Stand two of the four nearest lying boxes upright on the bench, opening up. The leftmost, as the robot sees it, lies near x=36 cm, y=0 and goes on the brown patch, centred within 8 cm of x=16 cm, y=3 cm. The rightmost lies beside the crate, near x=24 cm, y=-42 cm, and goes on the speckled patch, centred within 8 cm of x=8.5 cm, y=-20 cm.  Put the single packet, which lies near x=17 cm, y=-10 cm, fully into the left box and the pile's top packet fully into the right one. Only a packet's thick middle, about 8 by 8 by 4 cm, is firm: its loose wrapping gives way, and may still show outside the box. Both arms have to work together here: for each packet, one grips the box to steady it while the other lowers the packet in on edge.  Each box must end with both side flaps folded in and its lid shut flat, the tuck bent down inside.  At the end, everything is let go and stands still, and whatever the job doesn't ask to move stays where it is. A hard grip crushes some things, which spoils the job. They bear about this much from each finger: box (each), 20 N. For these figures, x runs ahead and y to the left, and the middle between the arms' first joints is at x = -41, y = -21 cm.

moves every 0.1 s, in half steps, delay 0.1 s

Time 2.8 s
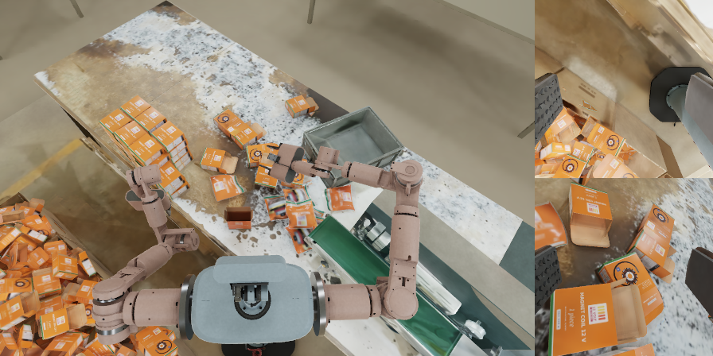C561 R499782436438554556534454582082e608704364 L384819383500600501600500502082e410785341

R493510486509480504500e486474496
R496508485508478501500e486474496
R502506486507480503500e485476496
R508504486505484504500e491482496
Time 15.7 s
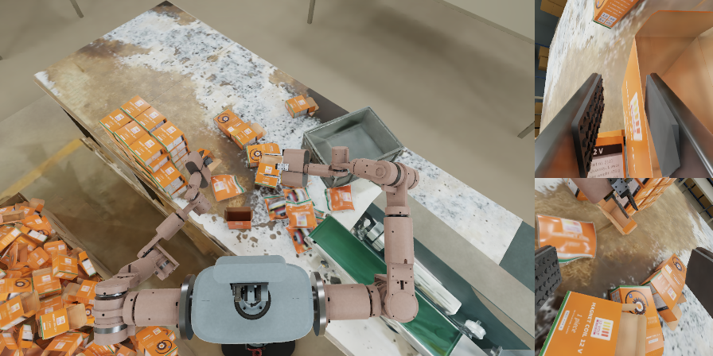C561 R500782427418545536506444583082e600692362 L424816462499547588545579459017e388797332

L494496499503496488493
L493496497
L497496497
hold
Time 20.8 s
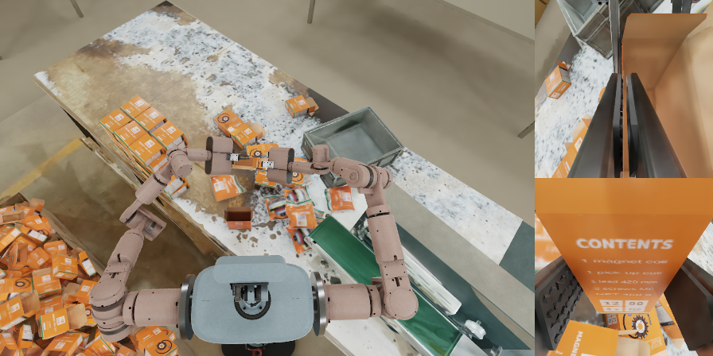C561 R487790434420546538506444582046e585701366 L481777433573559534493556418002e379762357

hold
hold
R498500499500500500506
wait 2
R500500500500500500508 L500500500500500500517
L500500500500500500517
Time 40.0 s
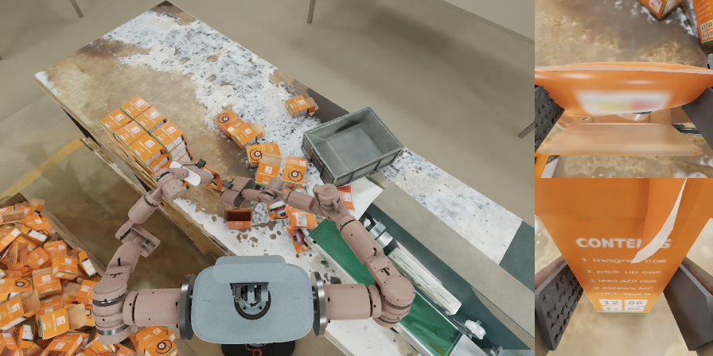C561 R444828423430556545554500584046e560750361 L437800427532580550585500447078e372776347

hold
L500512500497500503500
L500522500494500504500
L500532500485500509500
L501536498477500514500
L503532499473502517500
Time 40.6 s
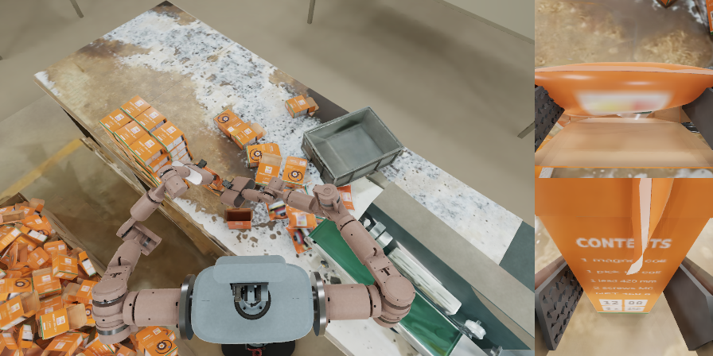C561 R444828423430556545553500585046e560750361 L436805428528585544585500447078e374774349

L500530500473500517500
L500520500482500512500
L503510499491500507500
L503506499
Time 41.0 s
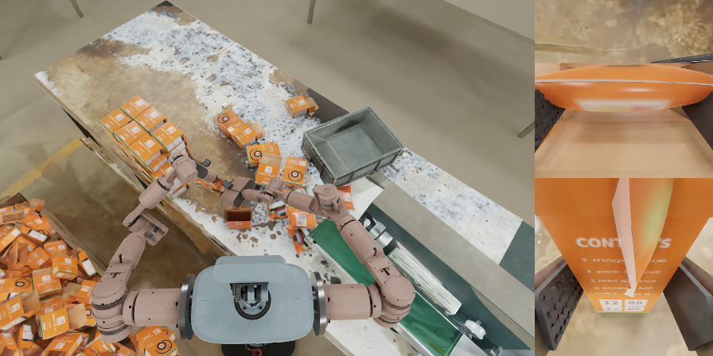C561 R444828422430556544554500584046e560750361 L436811428518594530585501447078e381767355

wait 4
L500502500
L500506500
L500510500
L500514500
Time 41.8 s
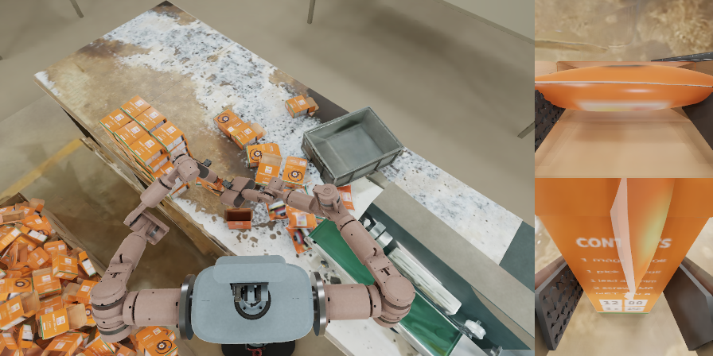C561 R444828422430556544554500584046e560750361 L437811428518594529585501447078e382766356

L500518500
L498522499
L498520499
L500518500
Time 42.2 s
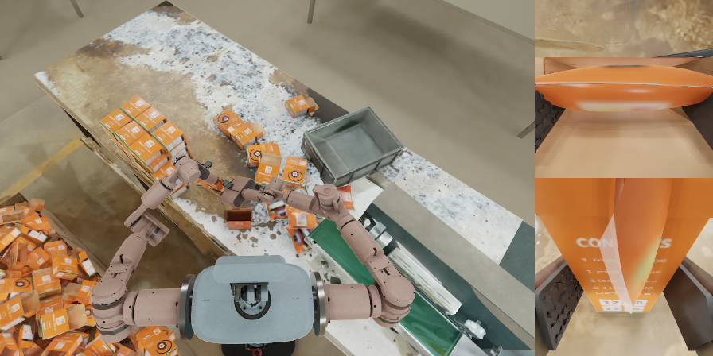C561 R444828423430556545554501584046e560750361 L437815427518594529584500446078e382768355

L500510500
hold
hold
hold
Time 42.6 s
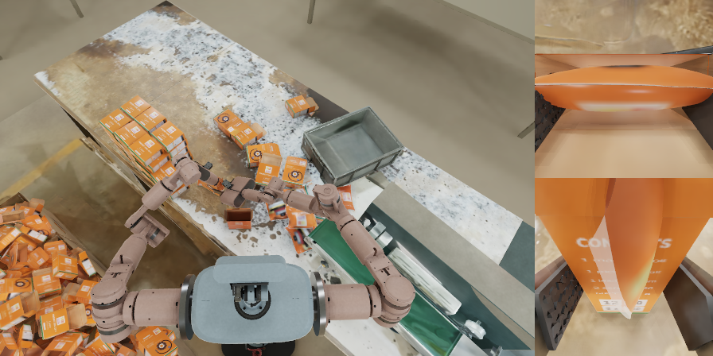C561 R444828423430556545554500584046e560750361 L437817427518594529585500447078e382769354

R500500500500500500506 L500502500500500500514
hold
hold
hold
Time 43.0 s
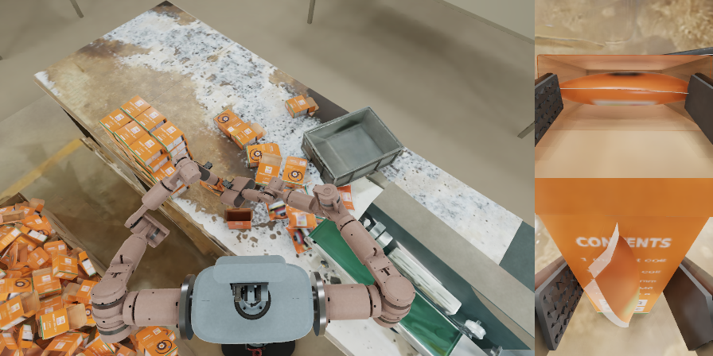C561 R444828423430556545554500584046e560751361 L437817427518594529585500447082e382769355

Re508516497 L500486500
Re508518497 L500474500
R504502500500500500524 L500458500
R501498498500500500524 L498446499503500497500
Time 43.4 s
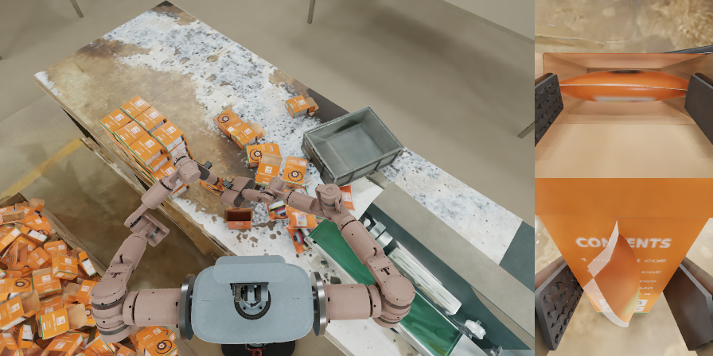C561 R444829423430556545554501584061e562751362 L436813427517594529585501447082e381767355

R518478493500500500508 L496436494509500493500
R532458486 L494434489512500492500
R541430496505498498512e567460526 L491452490511500494500
R543408505505498498512e572456524 L494468493509500495500e492512492
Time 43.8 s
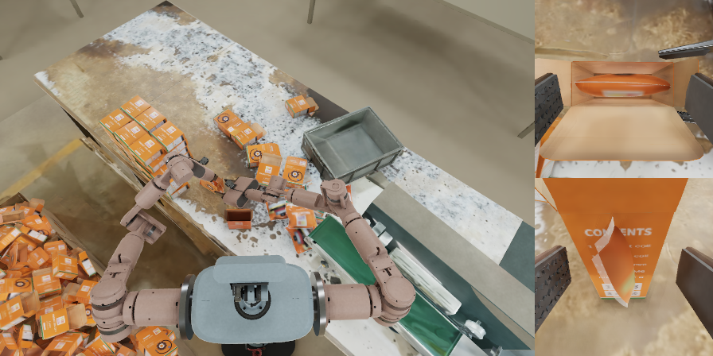C561 R449824420431557544555501584073e567745364 L436801426522591535585500447082e379766355

R539394517 L497486497e502510496
R534392523
R527396524
R523404523
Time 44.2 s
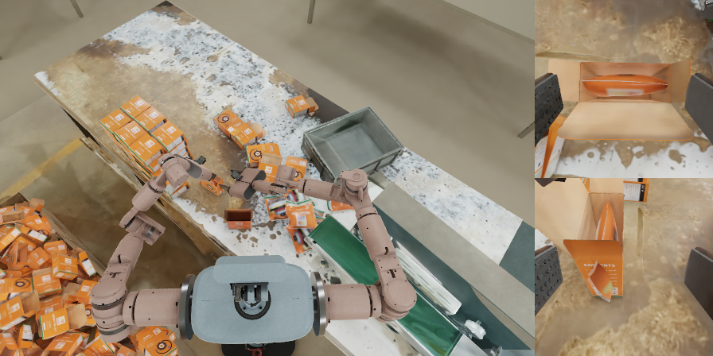C561 R457803423431557544554500584081e579733369 L435798425523590537585500448082e378767355

R517424516
R512446514
R505470509
R501488503
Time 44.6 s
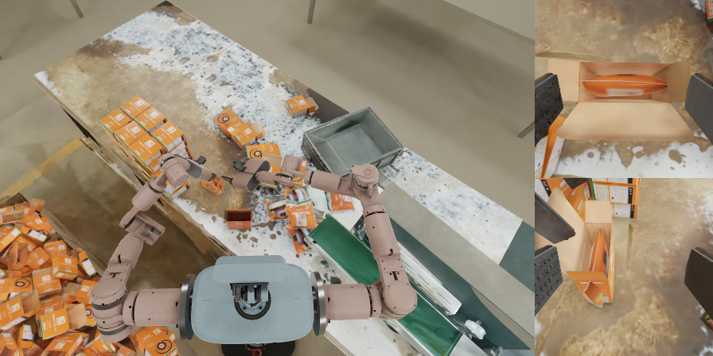C561 R460793425431557545554500584081e582726369 L435798425523590537585500447082e378767355

R497490501
R497492501
R499492502
R498492504
R499496502
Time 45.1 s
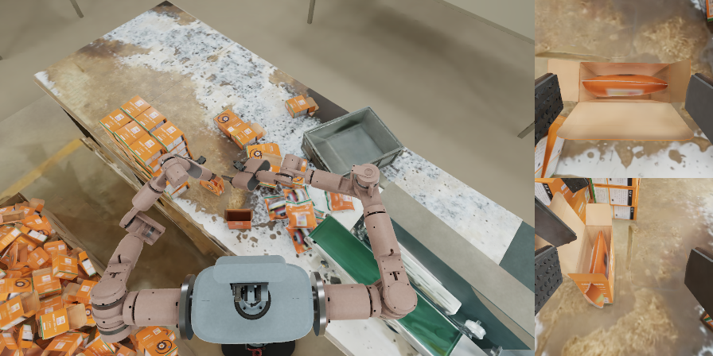C561 R460792425431556545554500584081e583725369 L435798425523590537585500447082e378767355

hold
hold
hold
hold
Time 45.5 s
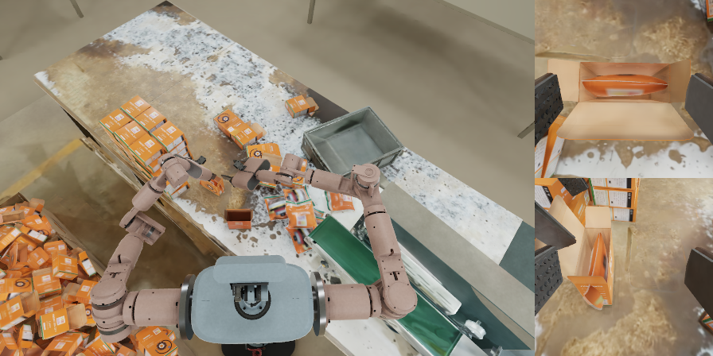C561 R460792425431556545554499584081e583724369 L435798425523590537585500447082e377767354

hold
R523492503500516500500 L487502510500506500460
R547484507500532500500 L476504520500510500460
R569472512504542495500 L464506533500510500460
R583468514503554497500 L457506540500512500460
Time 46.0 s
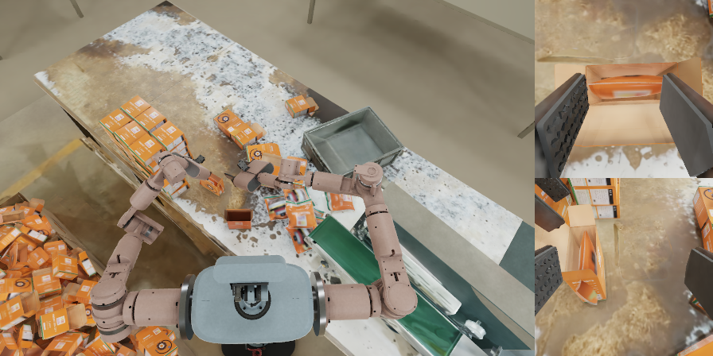C561 R469790427442557558572502569081e583721369 L432799429526590536581501441031e375765355

R585464510503556499500 L454506541500512500470
R587468511502554496500 L455506539500512500488
R581466509499554497500 L456506538498512499500
R584468508499556497500 L461506535498510499500
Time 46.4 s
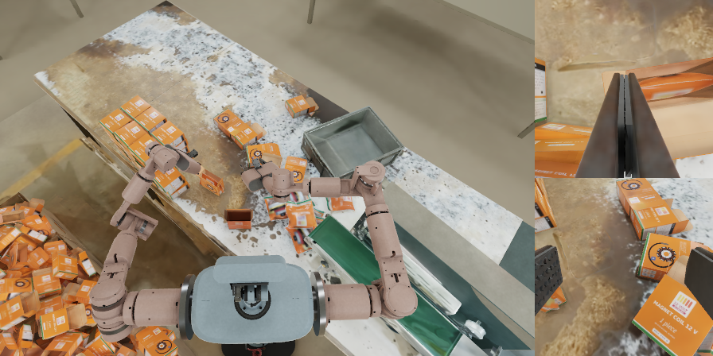C561 R486784429469557576593501538081e580717368 L423801436528590533575501433000e371761355

R586468506499558497500 L471502527500506500500
R581468504499556497500 L481500518500504500500
R576470506499554497500 L489524511
R572474505498550499500 L491548507e507532488
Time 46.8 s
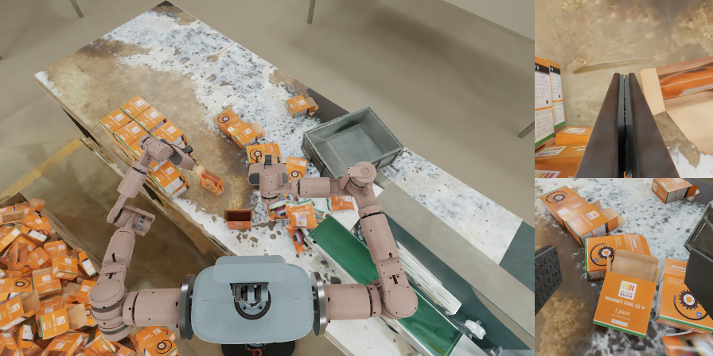C561 R504777431503558582600500496081e571713366 L418802441530590531571501430000e370758356

R553480503500536500500 L498548499e509536489
R533486503500524500500 L509538493
R515494500500512500500 L539512475
L564490458
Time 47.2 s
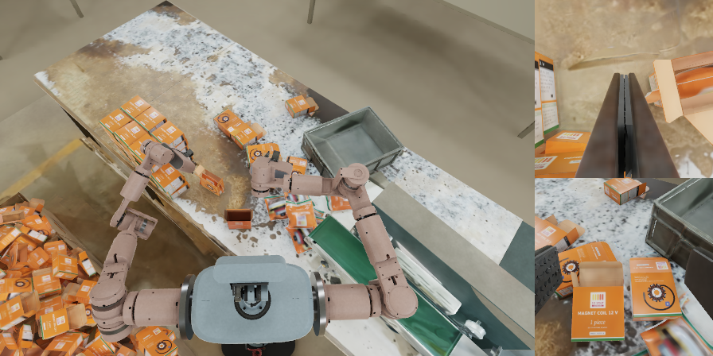C561 R515773432523558578596500472081e565712365 L419810440530590532572500431000e371764354

Re503516503 L559500464
Re505518504 L538518477
L524524484
L519522486
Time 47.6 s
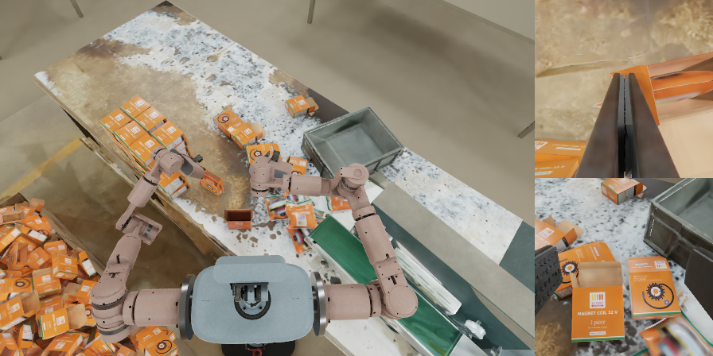C561 R514773431523558578596500471081e564714365 L429811434530590531572500430000e374768353

L513518490
L507516494
L503508499
hold
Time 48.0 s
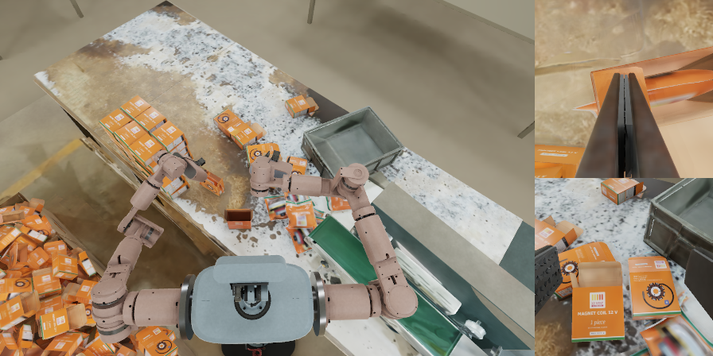C561 R514773431523558578596500471081e564714365 L431814433530590531571500430000e375770352

L505476498500488500500
L509450495500476500500
Re503516503 L535440480502476501500e546504509
Re505518504 L555440467502474501500e563506510
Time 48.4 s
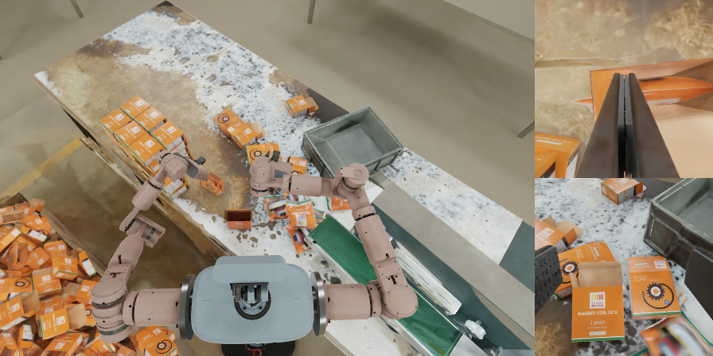C561 R514773432523558578596500471081e564714365 L432809431526590534580500439000e378770353

L578462455501486498500
L590484447
L586496447
L574500453
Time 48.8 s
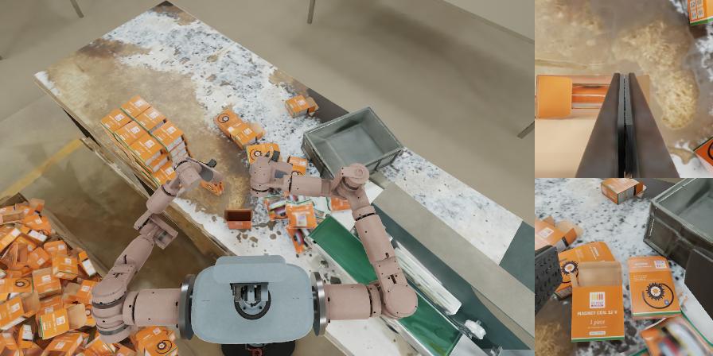C561 R514773431523558578596500471081e565716365 L448801422523590537585500447000e390772354

L545518471
L517532490
Re503514503 L498534499
Re503516503 L491532505
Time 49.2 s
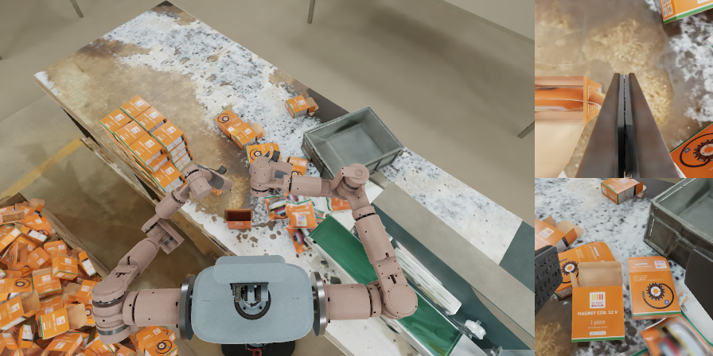C561 R514773432523558578596500472081e565717365 L456806417524590537584499446000e394776352

L473520517
L459508526
L459512524
L467518521
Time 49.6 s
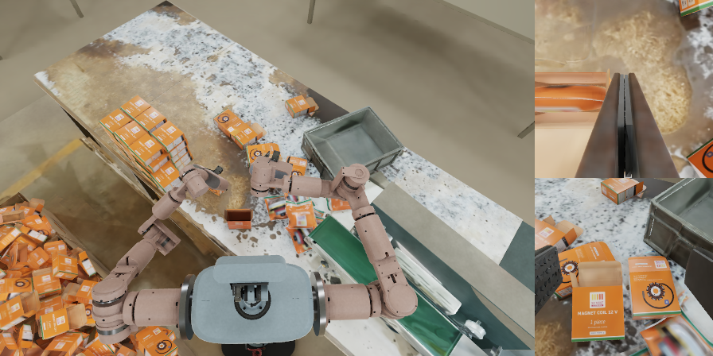C561 R514773431523558578596500471081e565718366 L450809421524590537584500446000e391777351

L474522515
L477522512
L486518507
Re504514502 L492514503
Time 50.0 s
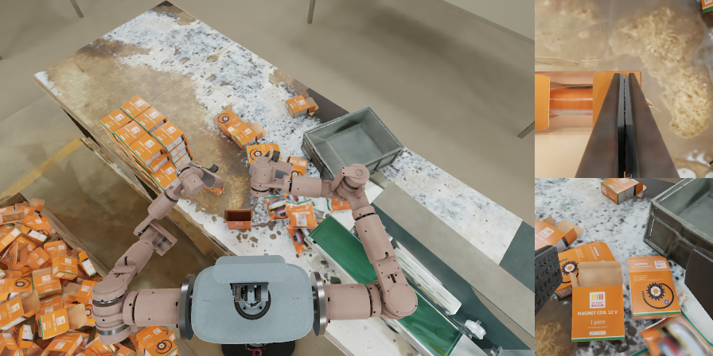C561 R514773431523558578596500471081e565718366 L446813424524590537584500446000e387778350

Re504514502 L497508501
hold
L485472504497500507500
L471442507493500512500
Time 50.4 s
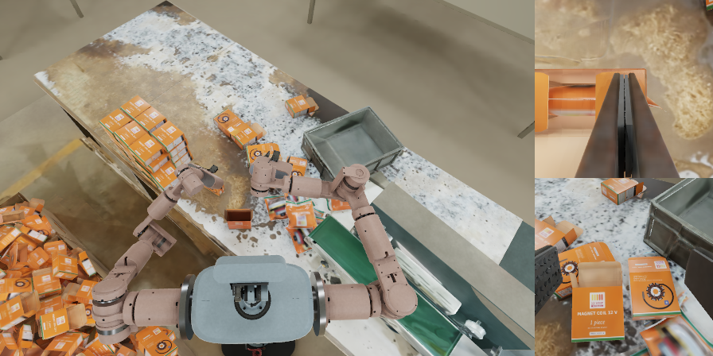C561 R514773432523558578596500471081e565720366 L445814424523590536584500446000e387776351

L461414505486498518500
L455394505483498523500
L456426461477498534500
L457470417469496541500
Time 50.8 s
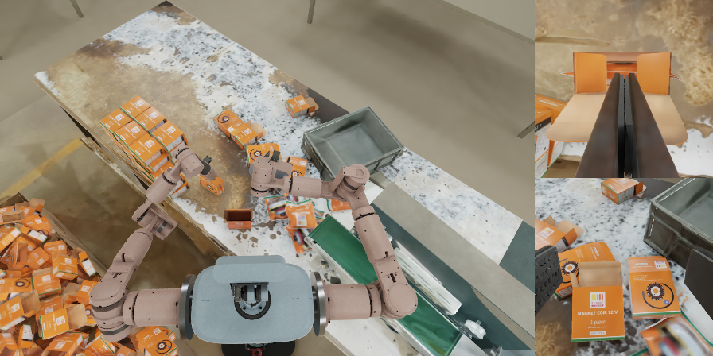C561 R514773431523558578596500471081e565720366 L434797421504597524585509447000e391761359

L475522437480498526500e534500502
L489558474494500508500e506542485
Re502512501 L495560487
Re502514501 L495542491
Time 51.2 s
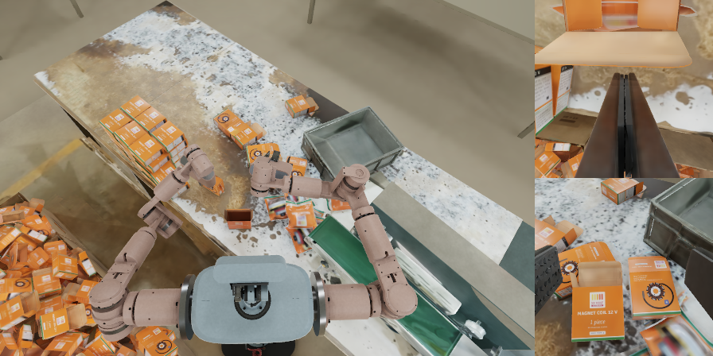C561 R514773431523558578596500472081e565720366 L431805412492599513583514447000e396759360

L512514518
L528494542
L521488533
L511488515
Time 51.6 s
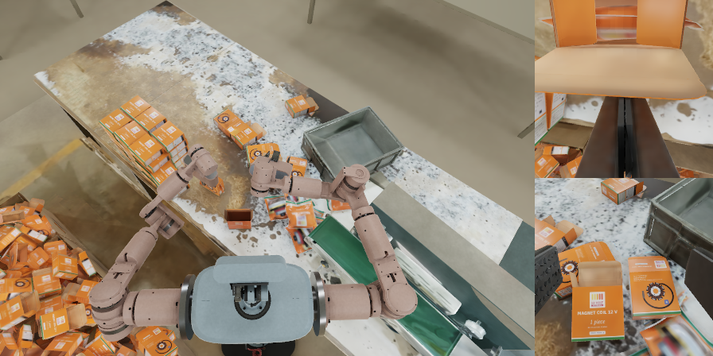C561 R514773431523558578596500471081e565721366 L433806416493599513584514447000e397758361

L501476503
L497462497
L500452500
L505446509
